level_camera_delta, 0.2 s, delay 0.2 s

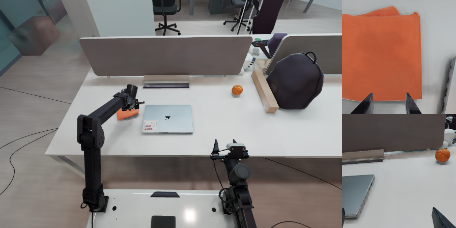R 245 688 362, -2 4 100, 100 9 2, 88. L -276 763 661, -21 82 53, 96 9 25, 33. Camera 863, -2 79 62, 100 2 0

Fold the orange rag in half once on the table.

L502501511495498500499
